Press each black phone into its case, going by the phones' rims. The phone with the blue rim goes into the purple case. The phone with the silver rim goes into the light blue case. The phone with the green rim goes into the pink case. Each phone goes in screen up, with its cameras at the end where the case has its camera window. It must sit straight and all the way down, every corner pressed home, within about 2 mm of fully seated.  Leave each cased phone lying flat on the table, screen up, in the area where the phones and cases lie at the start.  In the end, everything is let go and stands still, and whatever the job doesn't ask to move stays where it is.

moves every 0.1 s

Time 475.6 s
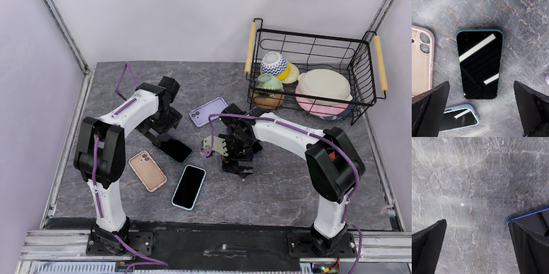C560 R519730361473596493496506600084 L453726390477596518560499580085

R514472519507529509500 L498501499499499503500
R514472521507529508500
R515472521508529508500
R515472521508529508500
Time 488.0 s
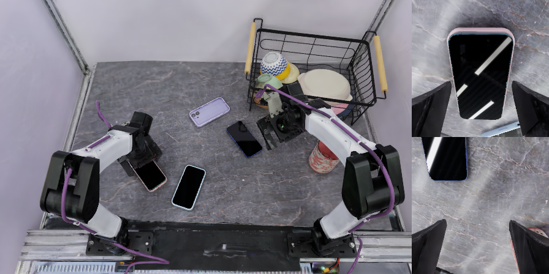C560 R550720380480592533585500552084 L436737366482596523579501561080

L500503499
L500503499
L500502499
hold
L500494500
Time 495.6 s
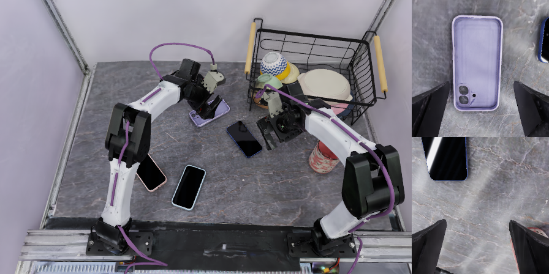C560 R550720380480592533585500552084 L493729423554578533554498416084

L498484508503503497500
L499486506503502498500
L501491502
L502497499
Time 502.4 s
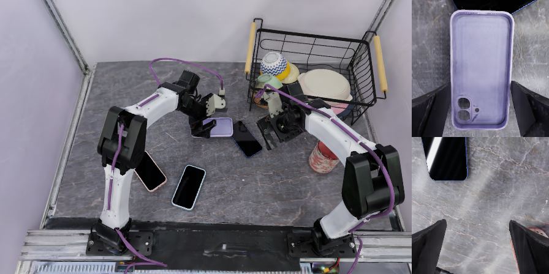C560 R550720380480592533585500552084 L495730401564576503505500400076

L505493446498532499500
L505496444498532499500
L504497443497531499500
L502497456497524499500
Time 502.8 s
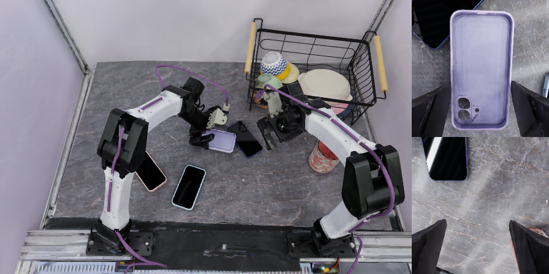C560 R550720380480592533585500552084 L497730387562577485475501403076

L501502462496523499500
L500506468496522499500
L499508470496520499500
L501512475495516499500
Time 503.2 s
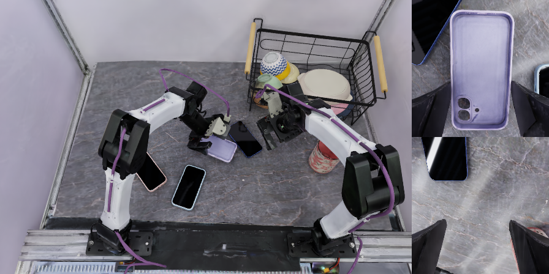C560 R550720380480592533585500552084 L498730382559577477459504409076

L501516479494511500500
L499519482493508500500
L498522483492506501500
L498523483491505501500
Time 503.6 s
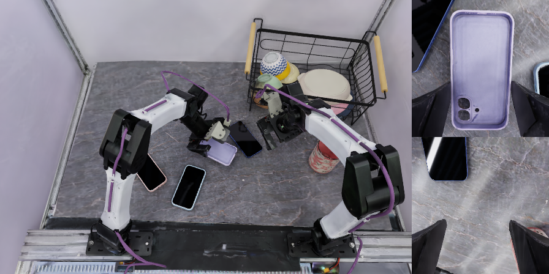C560 R550720380480592533585500552084 L498732380558577474454505412076

L499522484491504501500
L500521486492504501500
L500519486493503500500
L500516486493503500500
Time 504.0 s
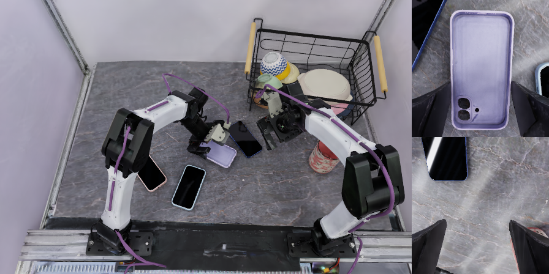C560 R550720380480592533585500552084 L497736380558577473453504412076

L500514486493503500500
L501510488493503500500
L501510488493503500500
L501510487493503500500
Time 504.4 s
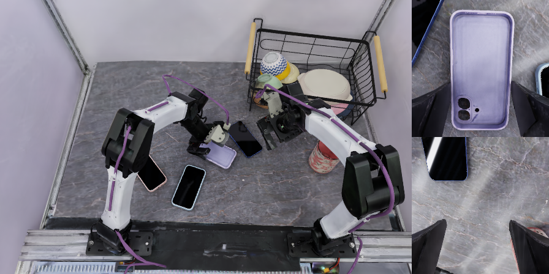C560 R550720380480592533585500552084 L497736380558577473453504412076

L501510487493503500500
L501508489493503500500
L500504491495502501500
L500499494497501500500
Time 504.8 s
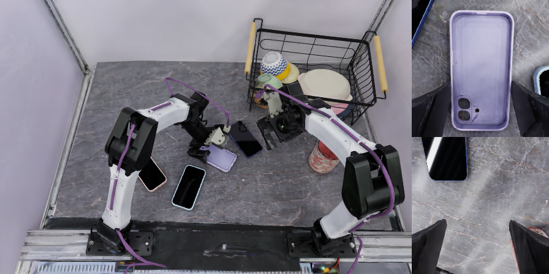C560 R550720380480592533585500552084 L498739378557575468451500413076

L500497496
L500497499
L500498502
L500498503
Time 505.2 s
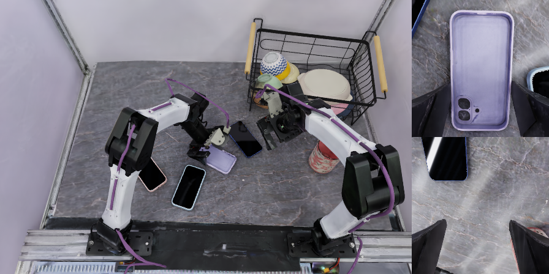C560 R550720380480592533585500552084 L497739376557575466450498413076

L501498504
L501498504
L501498504
L501499503
L500499503
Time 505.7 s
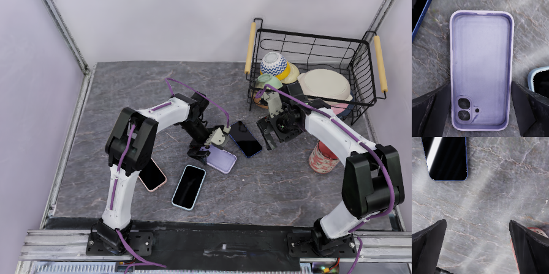C560 R550720380480592533585500552084 L498739376557575466450499413076

L500499502
L500499502
L500500502501500500510
L500501502501500500510
L500500502501500500508
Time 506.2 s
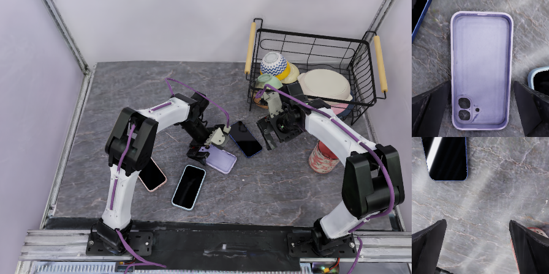C560 R550720380480592533585500552084 L498739376557575466450499413084

hold
R490502506 L500496502
R481504513 L500492502
R469507522 L499485501
R463505532 L498480499
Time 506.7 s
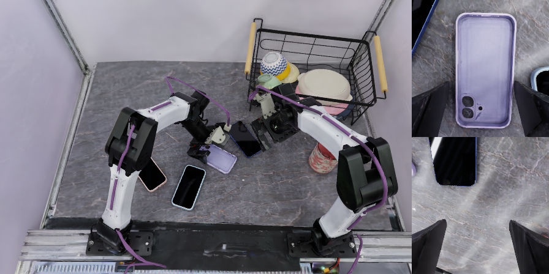C560 R545723380480593529584501554084 L498738377558575467450500413085

R468500532504503500500 L497480497
R469498533505504500500 L493472495499498501500
R469499533505504500500 L489464493500497501500
R471499532505504500500 L487461493500496501500
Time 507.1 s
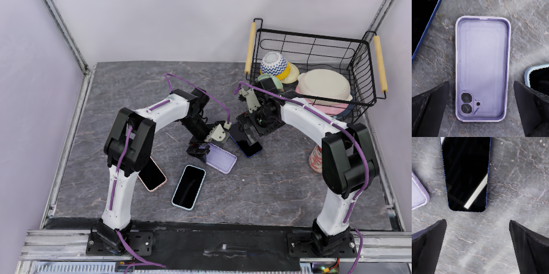C560 R534726388479593529583501555084 L498733377557575467450499413085

R470501531504504500500 L476464489500494500500
R472501529504504500500 L465472483499492501500
R473499529504504501500 L457482479498491502500
R482497521503503500500 L451491476497490502500
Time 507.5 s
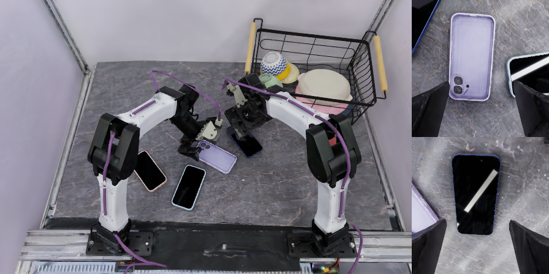C560 R526728395479593530583501555084 L492725374560575471454502411085

R492496513502503500500 L452495477497490502500
R498494508502503500500 L455499477498491502500
R501494506502503499500 L455499479499491501500
R501494506502503499500 L456499480500492500500
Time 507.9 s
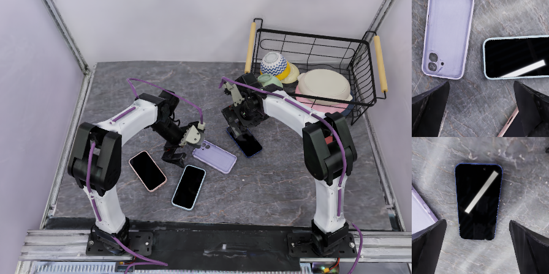C560 R523729396479593531584501555084 L477723367561575475464499407085

R501494506502503499500 L458500481501493500500
R500495505502503500500 L469500485501496500500
R500497503 L475501485500497501500
L478502484
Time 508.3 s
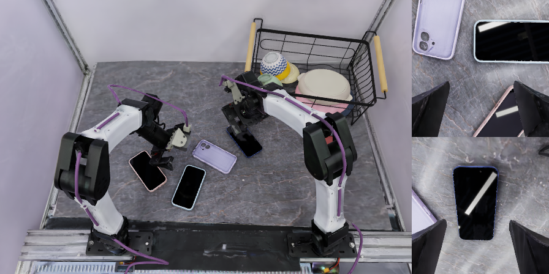C560 R523727398480592533585500553084 L469722365563575481469501405085

L476504482498497501500
L476503482498497501500
L480502483498498501500
L483502483497499501500
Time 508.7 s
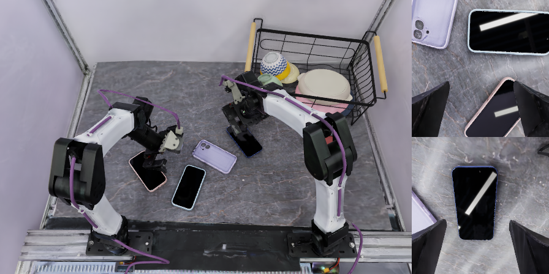C560 R523727398480592533585500552084 L464722364564575483472503404085

L485503483497499501500
L485504482496498502500
L485503482496498502500
L486503484496498502500
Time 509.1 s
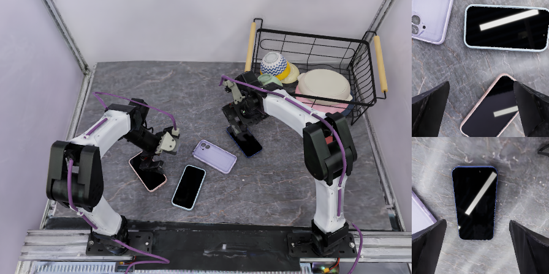C560 R523727398480592533585500552084 L462722363564575484473503404085

L488503485497499501500
L490504485496499502500
L492504485496500502500
L493504486496500502500
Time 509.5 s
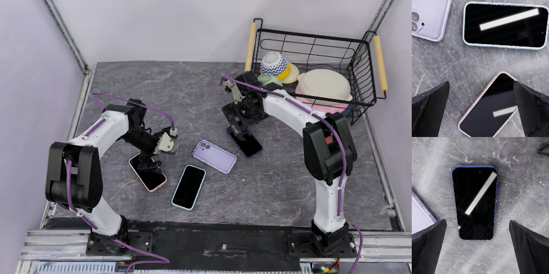C560 R523727398480592533585500552084 L460721362565575484474503404085

L493504487497500502500
L493504487497499502500
L494503489497499501500
L495502493
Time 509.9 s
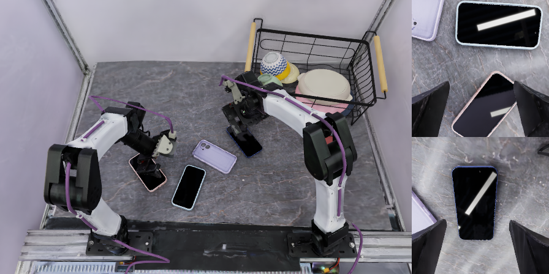C560 R523727398480592533585500552084 L459722360564575483474501403085

L497502497
L498502498
hold
hold
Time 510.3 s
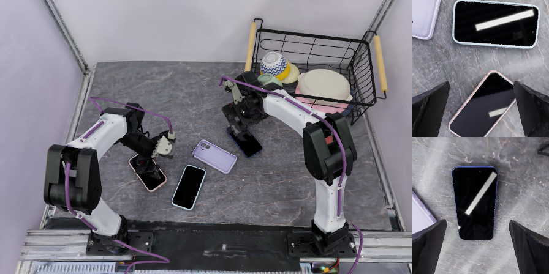C560 R523727398480592533585500552084 L459722359564575482474499403085

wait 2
R497511500
R495521499500499500500
R495524498
R498529496
